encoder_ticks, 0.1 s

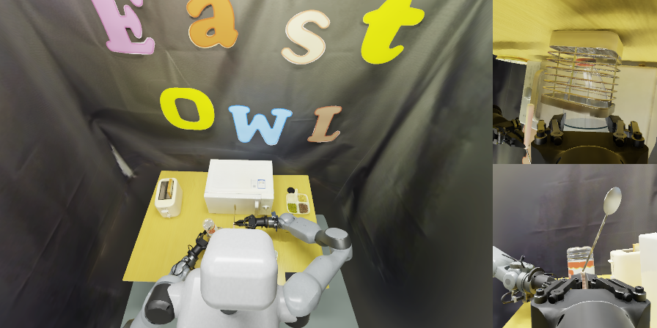R joints 1 44 -78 76 80 36 -57, 412 25 211, -9 100 -2, 99 9 -8, 9. L joints 89 -56 -17 -96 150 25 -19, 401 162 116, 84 -54 -8, 52 84 -15, 62. Camera -72 -51 1382, 62 2 -78, 3 -100 0
2062,2545,1161,2913,2953,2457,1396,9,3057,1409,1852,959,3756,2328,1836,62

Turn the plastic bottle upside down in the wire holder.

2062,2545,1161,2913,2953,2457,1396,0,3056,1408,1852,960,3757,2329,1834,55
